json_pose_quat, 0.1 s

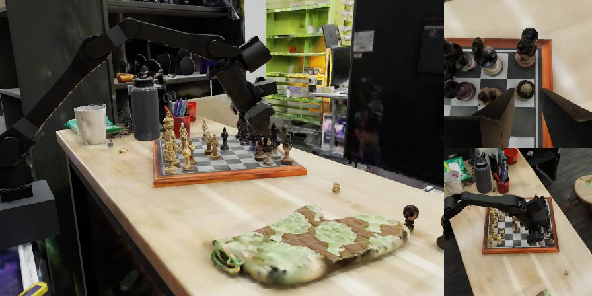R 547 -201 104, 49 -18 -85, -35 -94 0, 22. Camera -15 -892 324, 51 81 -28, 84 -54 -1
{"arm": {"position": [0.547, -0.201, 0.104], "rotation": [0.049, 0.947, -0.172, 0.267], "gripper": 0.022}}

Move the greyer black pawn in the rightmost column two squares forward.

{"arm": {"position": [0.551, -0.203, 0.097], "rotation": [0.050, 0.946, -0.173, 0.269]}}
